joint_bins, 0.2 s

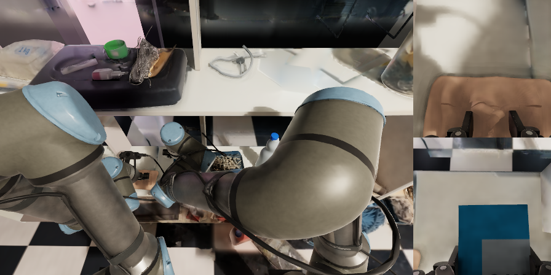R joints -34 -120 -108 -31 78 52, 507 125 114, 30 2 -95, 4 -100 0, 68. L joints -61 -119 -146 12 82 28, 442 331 28, 33 0 -94, 0 -100 0, 41. Camera 58 3 868, 60 1 -80, 1 -100 0

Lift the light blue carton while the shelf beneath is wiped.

128 128 129 126 127 128 197 128 128 128 128 128 128 3
